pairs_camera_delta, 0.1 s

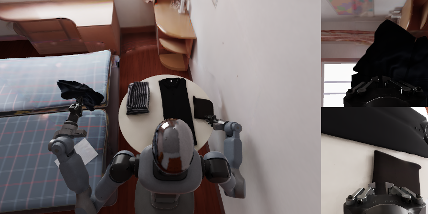R 367 89 1356, -36 -19 92, 1 -98 -19, 22. L -464 -59 967, 5 -86 51, 2 51 86, 10. Camera 1257, 0 -48 -88

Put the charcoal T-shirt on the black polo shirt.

R: position x=+2 y=-5 z=+6 rotation rx=-0.1 ry=+0.2 rz=+0.1 | L: position x=+0 y=+0 z=+0 rotation rx=+0.1 ry=+0.0 rz=+0.0 grip=-10
